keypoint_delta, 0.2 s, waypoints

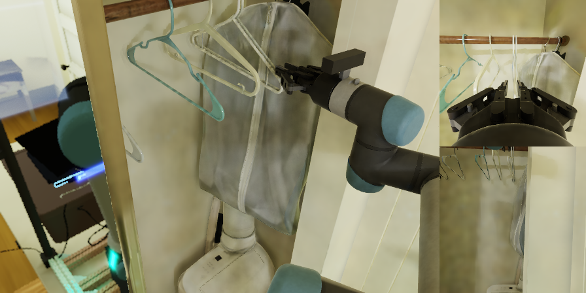R 150 296 743, -56 0 83, 83 0 56, 22. Camera 1202, 0 56 83, 100 0 0

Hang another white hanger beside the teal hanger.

R492506515502500500494500496
